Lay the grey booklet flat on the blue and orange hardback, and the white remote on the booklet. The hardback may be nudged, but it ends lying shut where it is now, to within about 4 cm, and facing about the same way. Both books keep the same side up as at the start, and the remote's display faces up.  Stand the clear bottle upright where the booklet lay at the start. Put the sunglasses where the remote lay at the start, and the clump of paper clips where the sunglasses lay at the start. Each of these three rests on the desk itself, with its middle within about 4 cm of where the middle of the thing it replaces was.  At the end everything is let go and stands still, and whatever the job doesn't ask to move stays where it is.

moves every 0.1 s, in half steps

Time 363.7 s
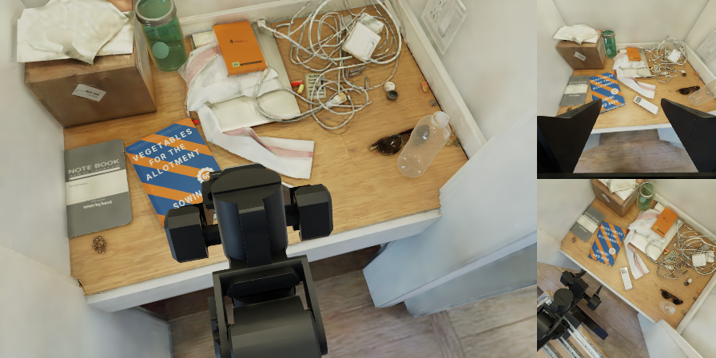C565 R493622302486563576598500518086

R476516501499488498500
R454532503496476495500
R421556504494460492493
R401568504493450491493
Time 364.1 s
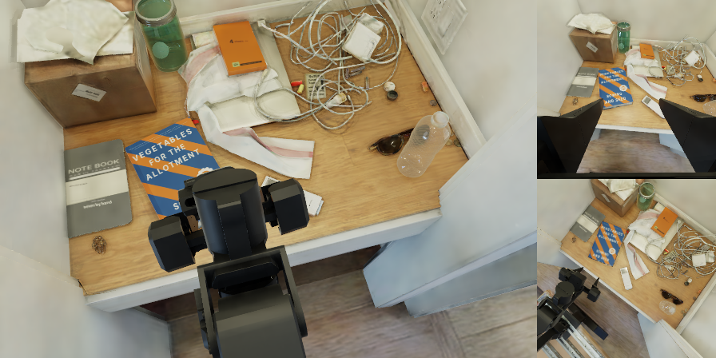C565 R482630302475566570593497536079

R387578506490442490494
R384576505491440489500
R384578505491442489492
R386578504491442489500
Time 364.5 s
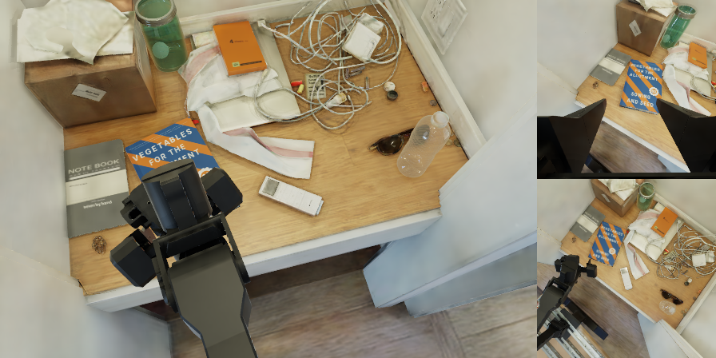C565 R458646303455574550571495571070

R387578506491442489492
R384576505491440489500
R384576505493440491492
R386576504493440491500
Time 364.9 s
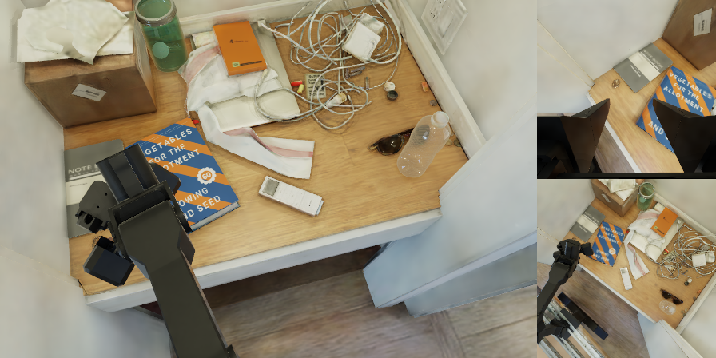C565 R435662303444580524536497593060

R394576505493446491494
R403576506493454491500
R434566504496474495500
R460556504499488498500
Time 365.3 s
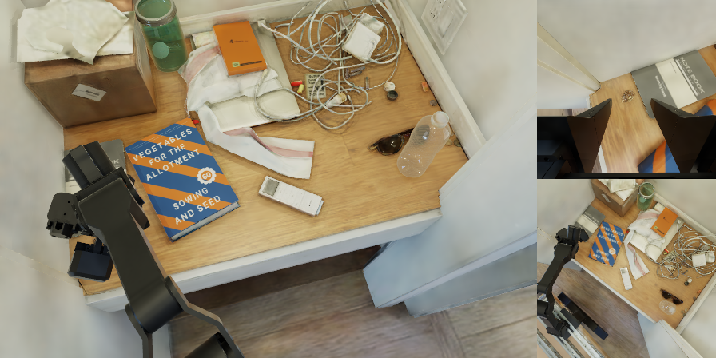C565 R419677303445583505509500600057

R484532502
R494508502
R498496501
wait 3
R492516496
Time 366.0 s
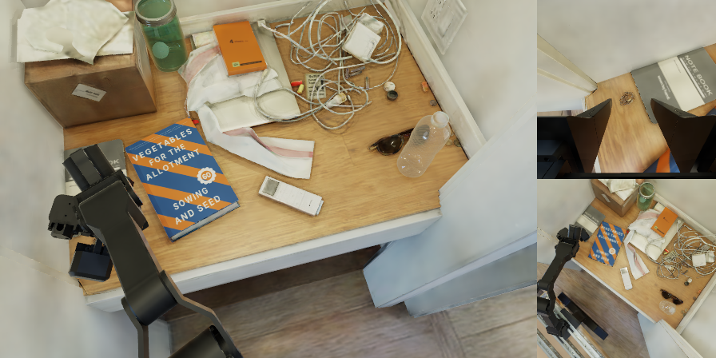C565 R418680304445583505509500600057

R485536494
R481554495
R479560496
R480548498
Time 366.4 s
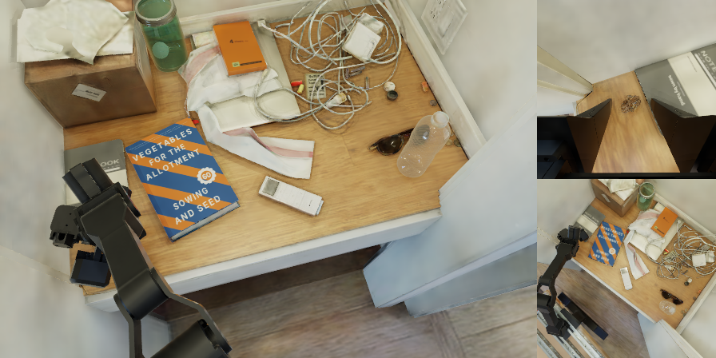C565 R414690303445583505508500600057

R487536500
R493518501500500500495
R500508500498500501495
R501502502500502500492
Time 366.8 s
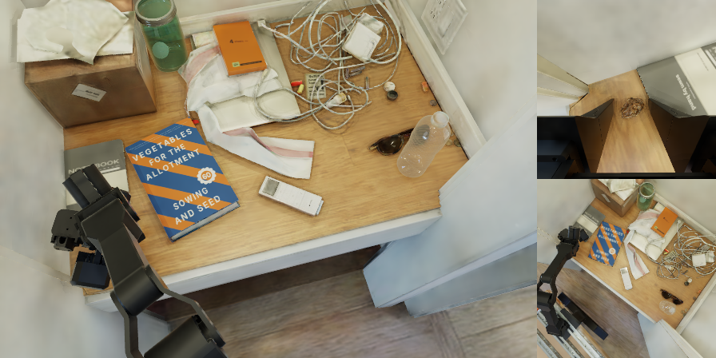C565 R413694303444583505509500600049

R501500502500500500492
R500500500500500500495
R500500500500500500492
R503502500499500498492
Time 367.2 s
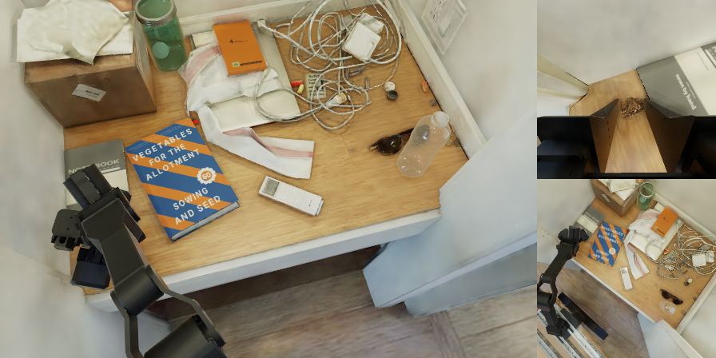C565 R412694303444583504509501600031

R500500500500500500492
R500500500500500500492
R500500500500500500492
R500500500500500500494
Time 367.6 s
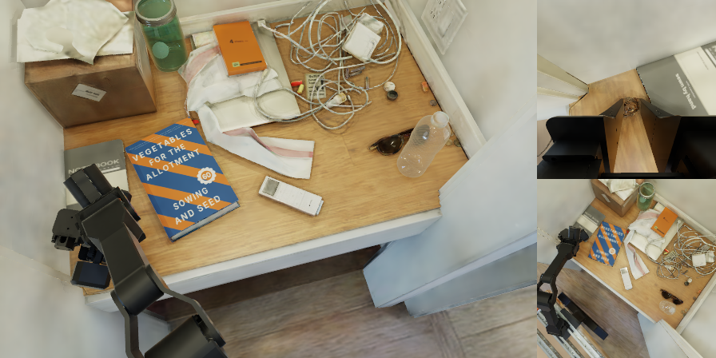C565 R413694303444583504509501600019

R500500500500500500492
R500500500500500500494
R500500500500500500495
R500500500500500500495
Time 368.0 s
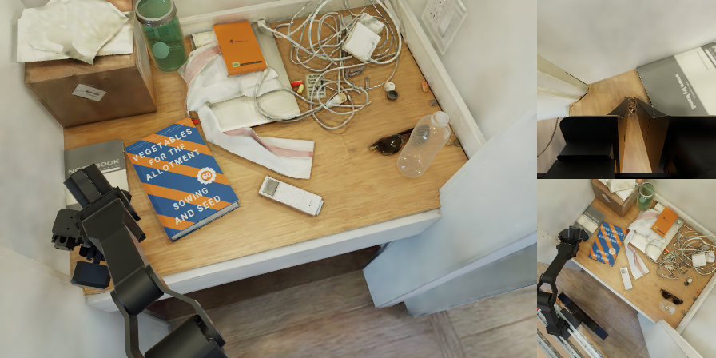C565 R413694303444583504509501600008

R500500500500500500495
R500500500500500500495
R500500500500500500495
R504484499500500500506
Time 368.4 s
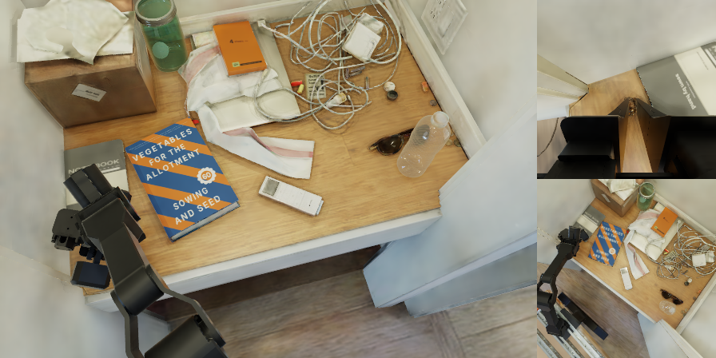C565 R413693303445583504509501600008

R509470498
R512450498
R514442499
R513450497
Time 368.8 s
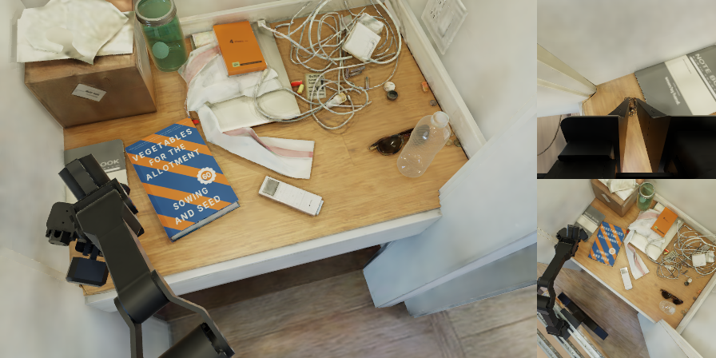C565 R415684302445583504509501600008

R510460497
R506480501
R501494502
hold
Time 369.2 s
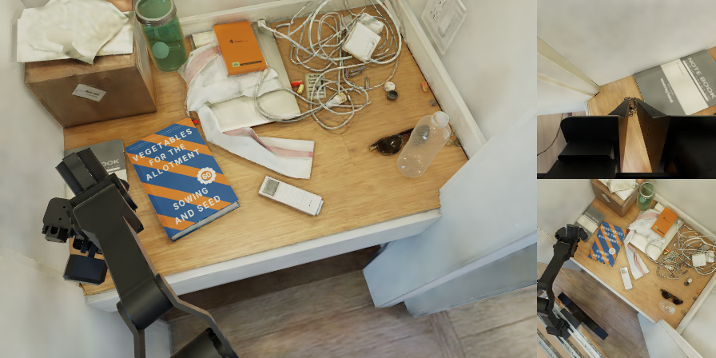C565 R416680302445583505509501600008

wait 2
R522488505500502500500
R546480509500504500500
R580482521500514500500
R603492530500524500500
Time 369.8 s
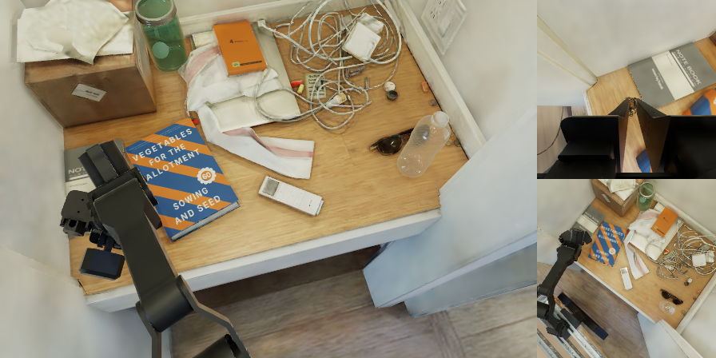C565 R427677305445583508515500599008

R620500538500530500500
R622504541500532500500
R623504542500532500500
R625506541500532500500
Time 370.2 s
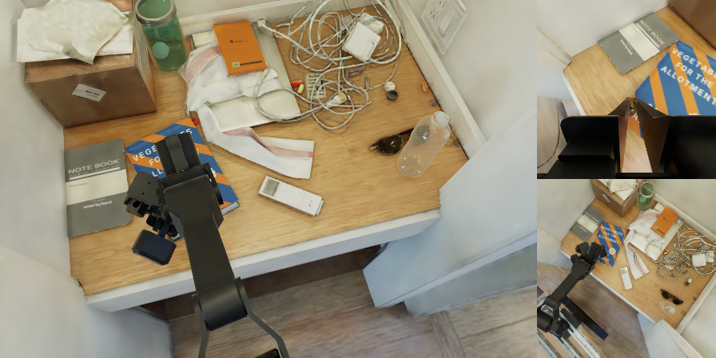C565 R452678314448583520537501593008

R625506541500534500500
R625506541500534500500
R625506541500534500500
R622504541500532500500
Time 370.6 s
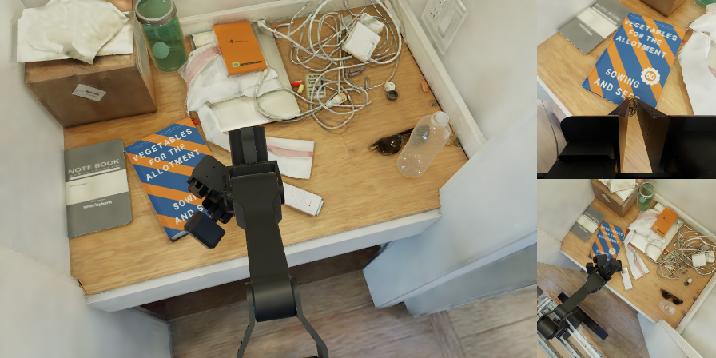C565 R477679323454583532557501582008

R623504542500532500500
R625504544502532499500
R623504542500530500500
R625504541500530500500
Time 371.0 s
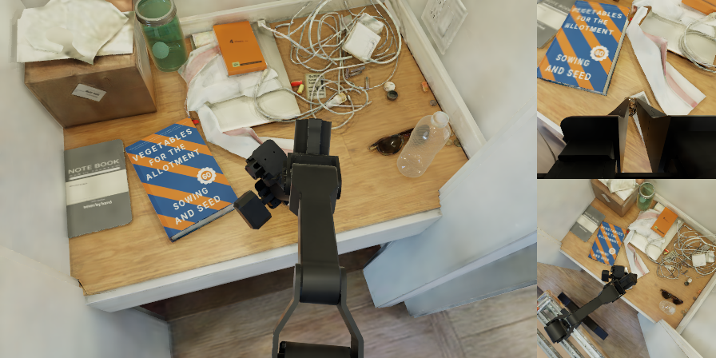C565 R502680331462583541574500568008

R625502541500530500500
R625502541500532500500
R620508542500532500500
R615514542500532500500
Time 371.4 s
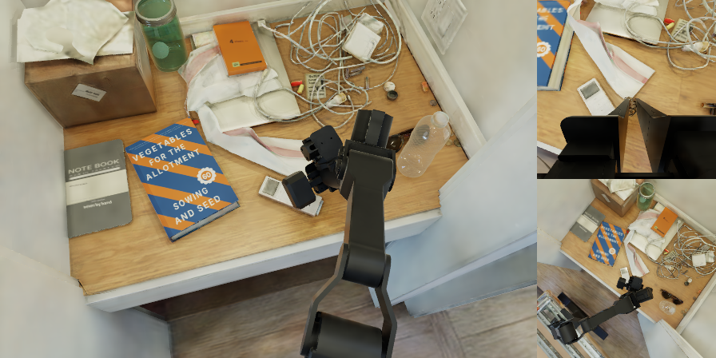C565 R524681339471583547585500552008

R580536533500522500500
R548554525500514500500
R515556516
R504546512
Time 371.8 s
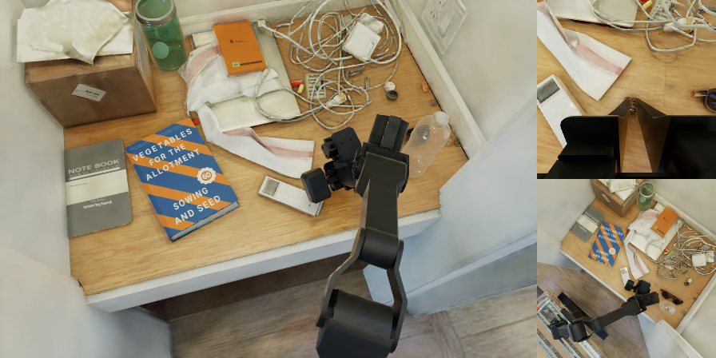C565 R535691344476583550591500542008

R499524506500500500540
R500510500500500500540
R499500498500500500528
R499500498500500500507
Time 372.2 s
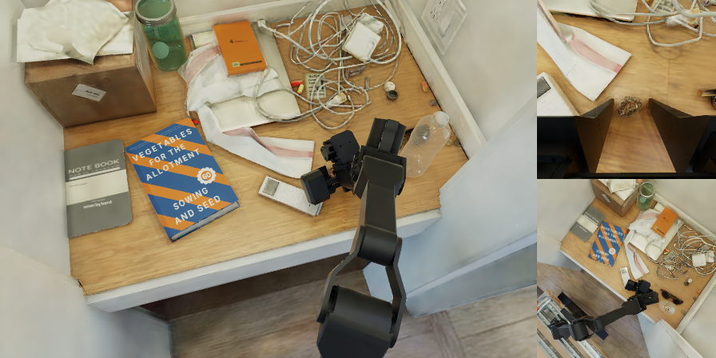C565 R535694345476583550591501542050

hold
hold
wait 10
R497474500
R496448498
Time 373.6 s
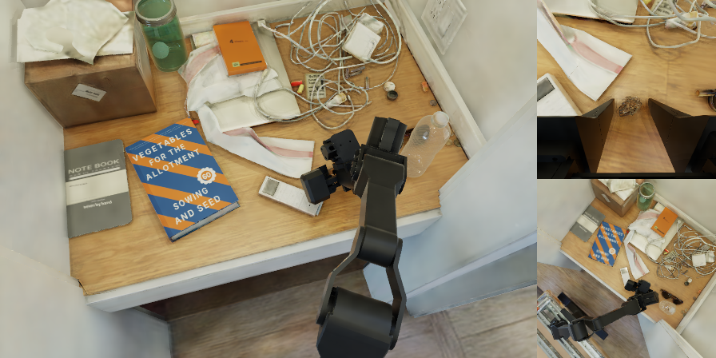C565 R535691344476583550591501542049

R453440502503498500495
R413448500504498502495
R376476499502496503493
R368492501
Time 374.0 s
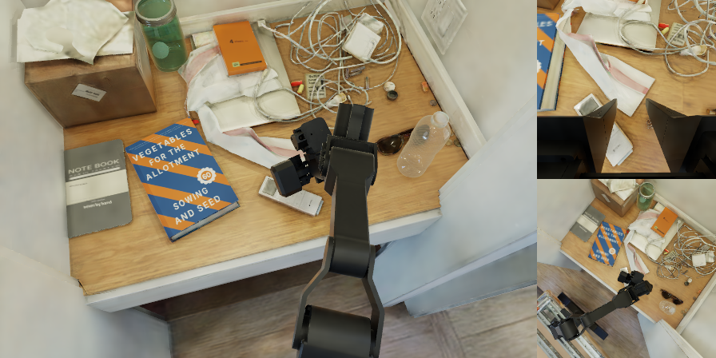C565 R517682344475582551590500544037

R365500500502496503495
R365498500504496502500
R364498499504496502492
R366498499502498503495
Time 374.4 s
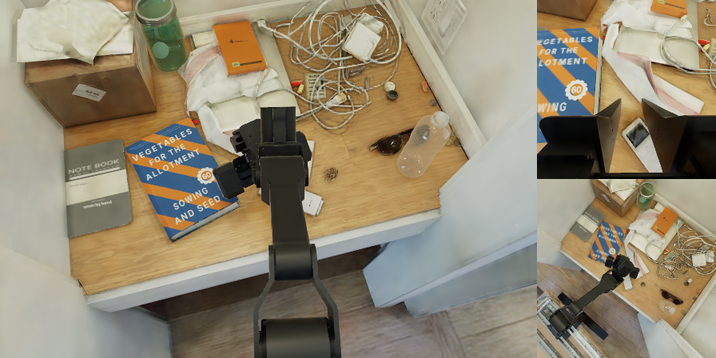C565 R489682344472581552588500547029

R366498499502496503492
R365498500504496502495
R366498502504496502492
R365496500502496503500
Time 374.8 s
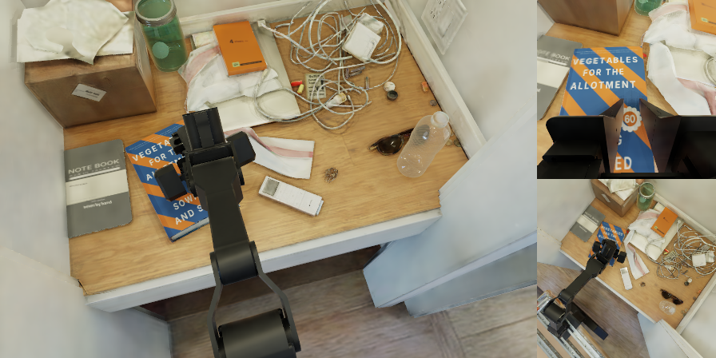C565 R462682344470579553587500549017

R365496500502496503492
R365498500502496503500
R365498500502498503493
R366498502504498502495
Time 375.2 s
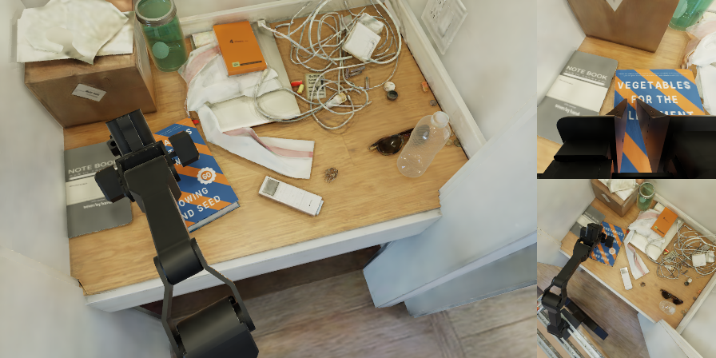C565 R437681344467578553586501552012

R399524501504498502495
R430550502501498502496
R473558504
R494550505
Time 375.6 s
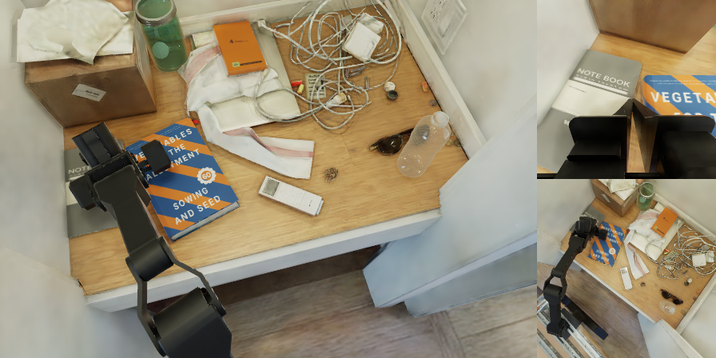C565 R422690343466577554585501553000

R515528506
R528512506
R533502507500500500506
R532500508
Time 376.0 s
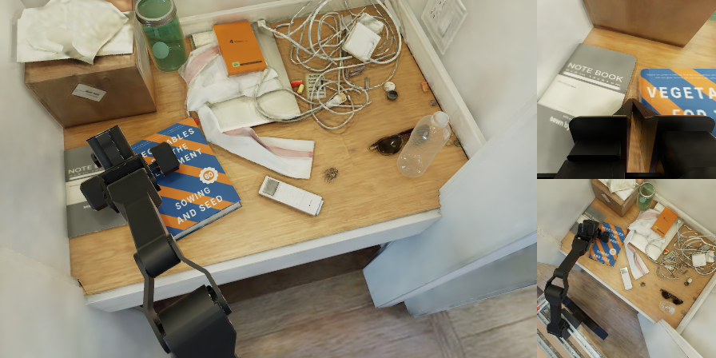C565 R426692344465577554585502553000

R521502507
R511500504
R493500498
R481494495
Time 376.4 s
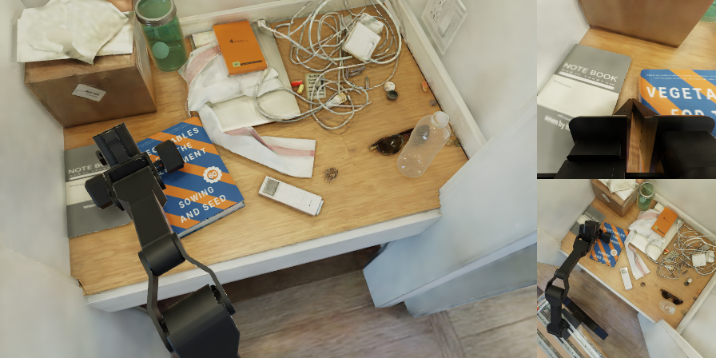C565 R427692345465577554585501553000

R478488495
R479482496
R492490499
hold
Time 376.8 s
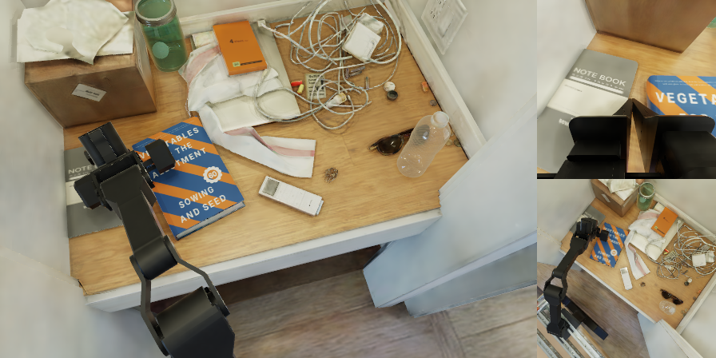C565 R424690344465577554585501553000

hold
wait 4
R482498497500488500514
R467498493503478500507
R446494490504464502506
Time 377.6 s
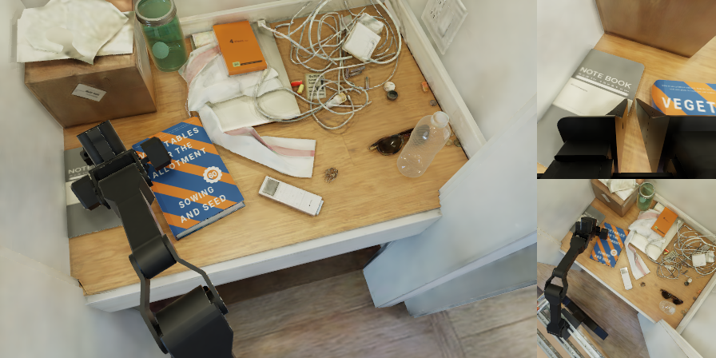C565 R420689344460576551579501561007

R430498486503454500500
R428496486503450500512
R430494486504452502500
R453508492501468502506
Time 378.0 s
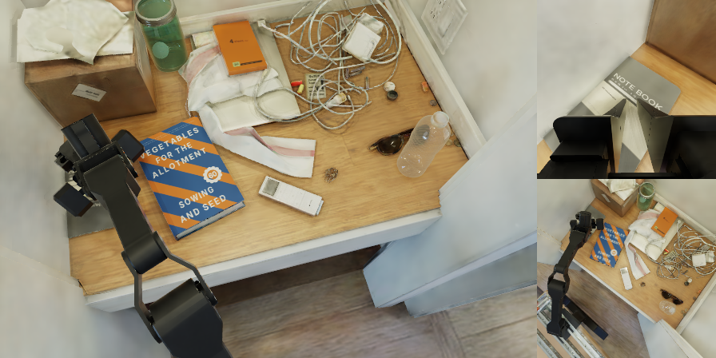C565 R406689341445575537556500583015

R471522495501482502500
R489518499500494500500
R497506500
hold
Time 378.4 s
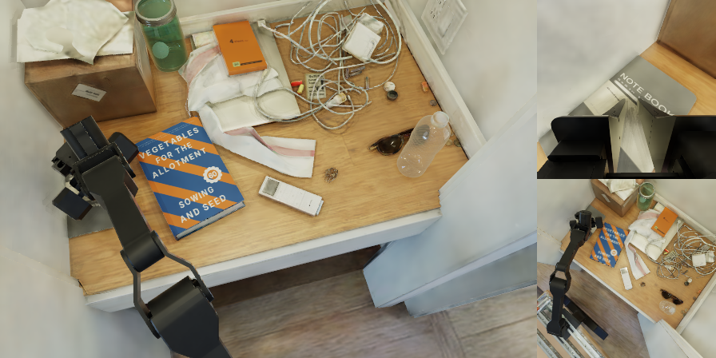C565 R404692340443575534552501585017

hold
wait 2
R500502500
R500508500
R501508502
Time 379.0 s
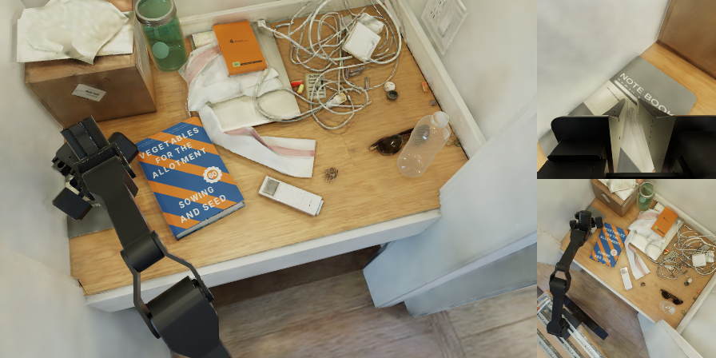C565 R404692340443575534552500585017

R501510502
R503510500
R502512499
R502512499
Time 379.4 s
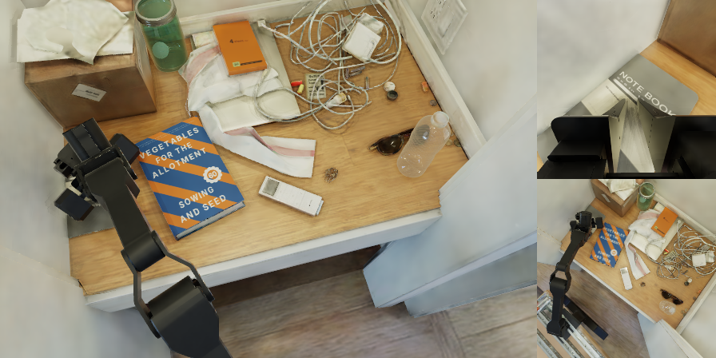C565 R404693340443574535552500585017

R500500500
hold
hold
hold
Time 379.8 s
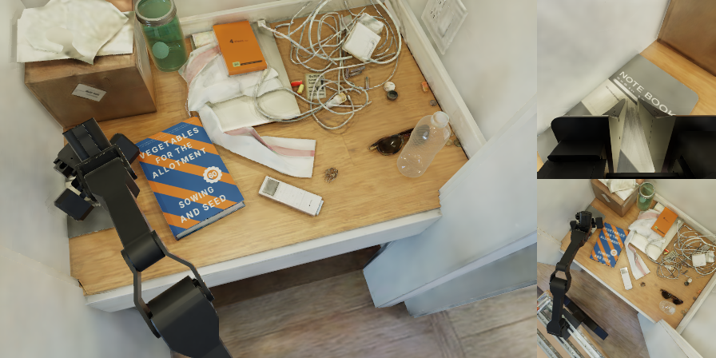C565 R404693340443574534552500586017

hold
R505506496
R510512490
R513510484
R517506479
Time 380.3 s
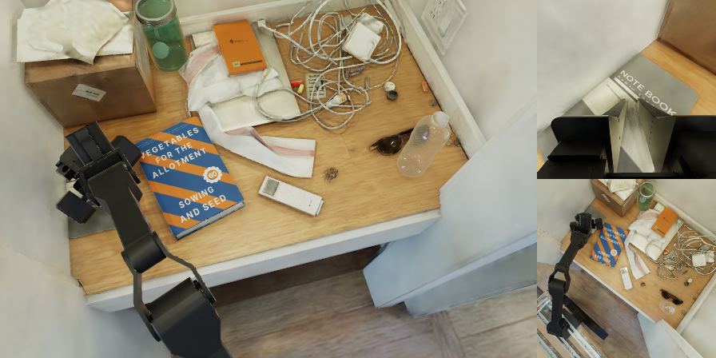C565 R405693339442574535552500585017

R520508477
R518506475
R520506477
R517506476
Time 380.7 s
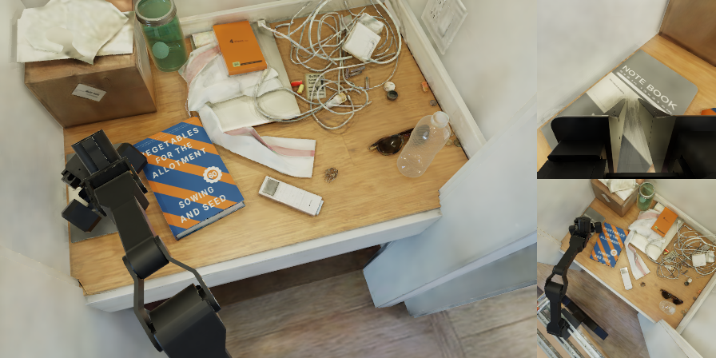C565 R409693335442574535552500585017

R518506475
R517506473
R518508475
R518506475
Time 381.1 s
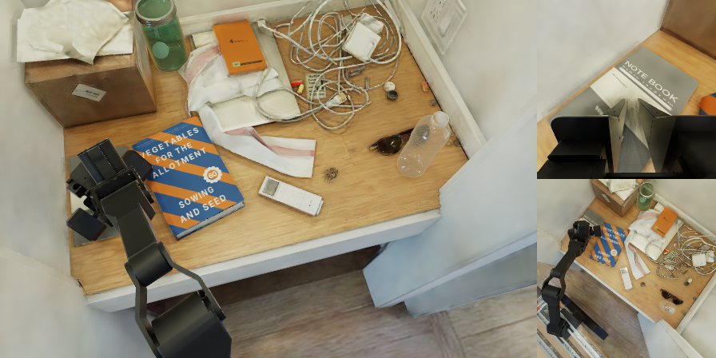C565 R412693330442574535552500585017

R518506475
R518506475
R518508475
R520506477
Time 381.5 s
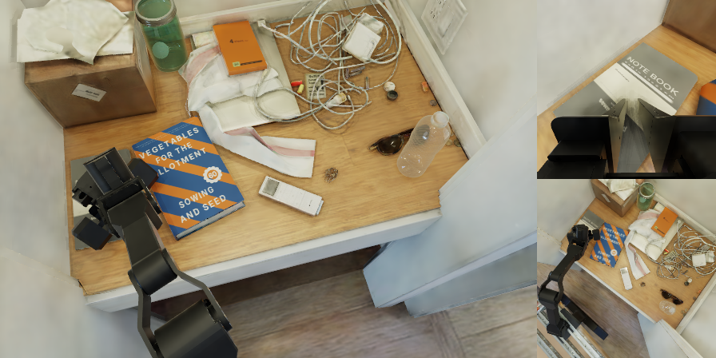C565 R416693326442573535552500585017

R518506475
R518508475
R518508475
R517506473
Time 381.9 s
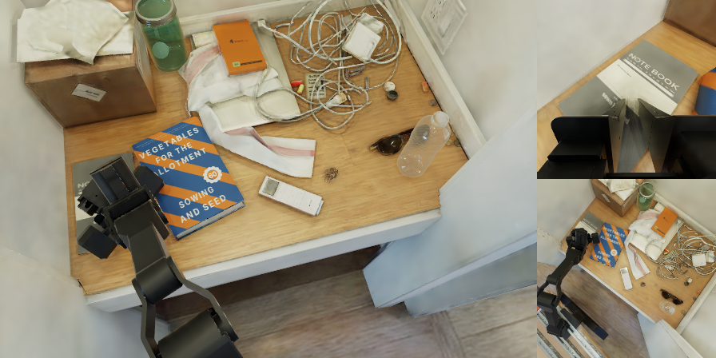C565 R419693322442573535552500585017

R518504475
R520508474
R518508475
R518506475
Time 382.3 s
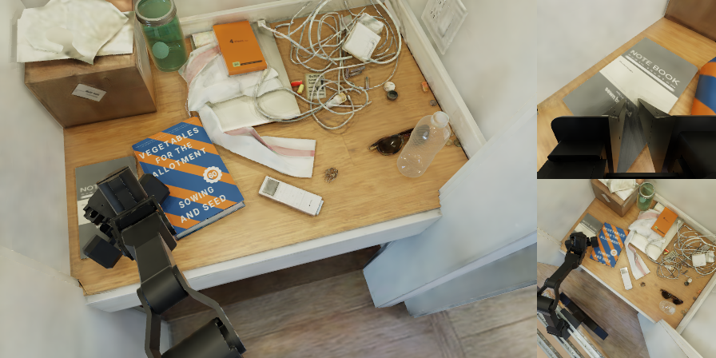C565 R422693317442573536552500585017

R518504475
R517506473
R518504475
R518506475
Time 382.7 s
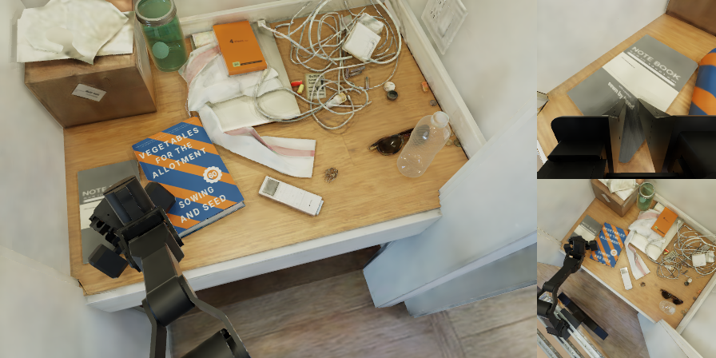C565 R426693313442573536552500585017

R518506475
R518506475
R512488483
R507474492
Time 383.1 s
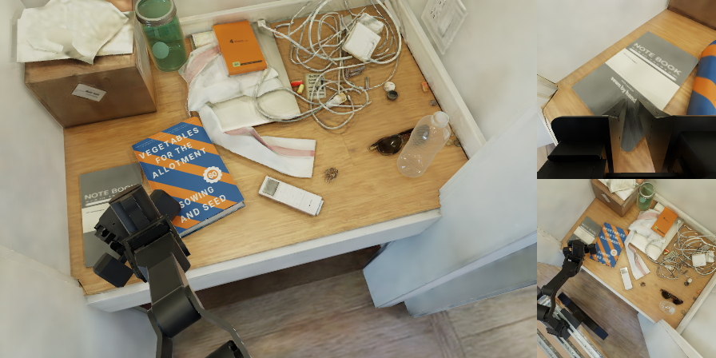C565 R429693309443574535552500585017

R488478520503500500500
R472482545507500502500
R452490574508500501495
R441490596513502500495
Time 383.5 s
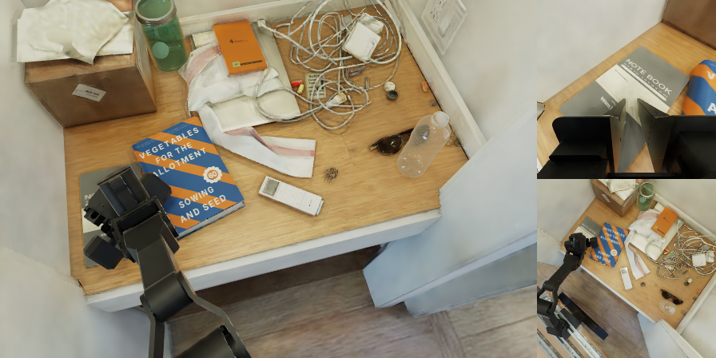C565 R422690320442572538552497585012

R432488608514502499493
R431488609514502499500
R434486606514502502495
R438488598511502501500
